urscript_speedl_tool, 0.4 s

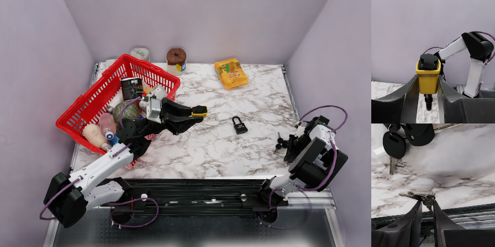R 495 932 320, -3 100 5, 95 4 -31, 17. L 47 559 332, 87 -47 12, 12 -2 -99, 24. Camera 973, 2 88 47, 100 -2 0

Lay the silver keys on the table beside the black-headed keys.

speedl(in_tool([-0.003, 0.000, 0.028, 0.00, 0.01, 0.00]), a=5) # right
rq_move(255) # right
speedl(in_tool([-0.001, 0.000, 0.000, 0.00, 0.00, 0.00]), a=5) # left
rq_move(255) # left
